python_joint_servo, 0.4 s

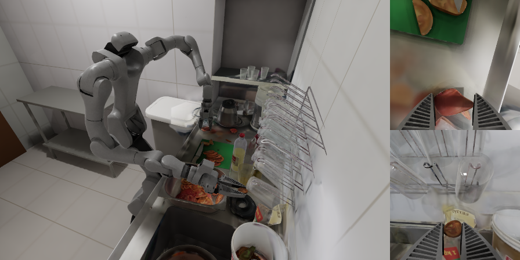R joints -81 -11 1 -106 10 -16 3, 665 -247 209, 98 9 -20, 10 -100 1, 30. L joints -47 79 161 -121 -27 42 -31, 307 386 47, -2 0 -100, -97 -24 2, 69. Camera 656 -802 878, -28 77 -56, 94 34 0
right.servo_j([-1.414, -0.197, 0.015, -1.845, 0.181, -0.276, 0.057])
right.gripper.move(0.030)
left.servo_j([-0.821, 1.374, 2.817, -2.117, -0.470, 0.736, -0.545])
left.gripper.move(0.069)

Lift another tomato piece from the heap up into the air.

right.servo_j([-1.358, -0.197, 0.053, -1.785, 0.190, -0.283, 0.045])
right.gripper.move(0.026)
left.servo_j([-0.913, 1.413, 2.717, -2.197, -0.641, 0.956, -0.538])
left.gripper.move(0.067)
